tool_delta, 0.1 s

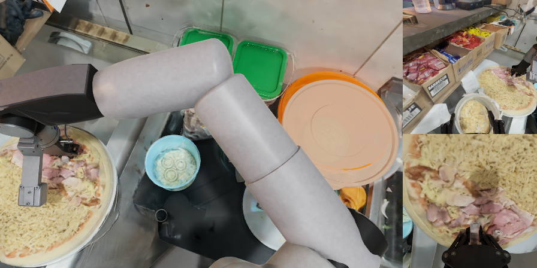R -348 658 215, -15 99 5, -99 -15 5, 16. L -543 434 -166, -26 59 77, 95 -1 32, 70. Camera 885, 0 92 38, 100 0 0

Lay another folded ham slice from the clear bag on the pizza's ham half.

R499502499499499500516
